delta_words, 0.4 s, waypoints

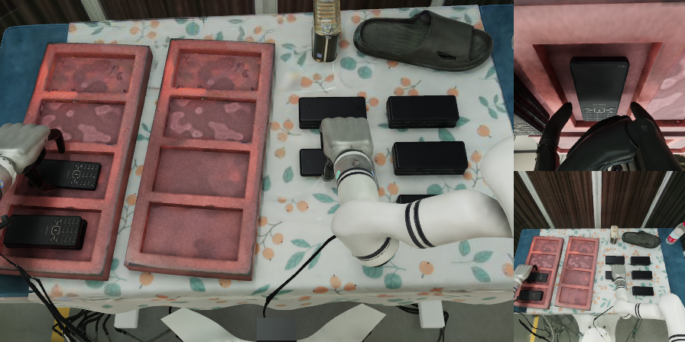R 89 876 437, -53 85 1, 0 -1 100, 54, tips -36 88 123, -51 132 138, -41 82 79, -53 83 61, -69 81 50. L -402 843 415, 50 87 -4, 9 0 100, 68, tips 36 84 124, 57 139 138, 53 77 89, 60 78 64, 75 77 52. Camera 890, -4 90 43, 100 4 0

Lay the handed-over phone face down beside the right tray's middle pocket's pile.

R right 0 open 6t500500500i500500500 L left 1 down 6 tipaway 0 close 3t500500500i500499500
